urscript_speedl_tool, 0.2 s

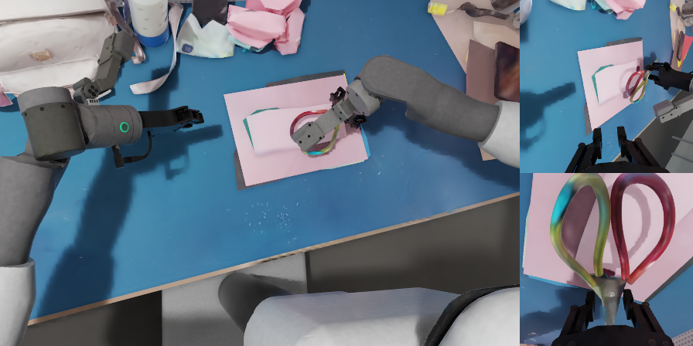R 352 789 286, 20 96 17, -64 -1 77, 34. L 26 680 212, 67 68 29, 68 -72 11, 20. Camera 852, 21 96 18, 98 -21 0

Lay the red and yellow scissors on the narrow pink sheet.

speedl(in_tool([0.086, 0.025, -0.015, 0.20, 0.00, 0.72]), a=5) # right
rq_move(255) # right
speedl(in_tool([0.000, 0.000, 0.000, 0.00, 0.00, 0.00]), a=5) # left
rq_move(180) # left
